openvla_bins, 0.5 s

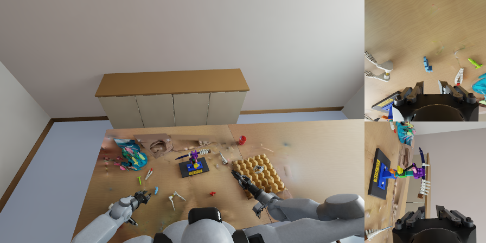R 314 313 1072, -61 -50 61, -8 -73 -68, 23. L -221 470 1144, 27 8 96, -90 -32 28, 31. Camera 1290, -2 -66 -75

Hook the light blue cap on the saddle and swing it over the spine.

160 138 105 121 126 121 68 136 141 144 108 111 115 88
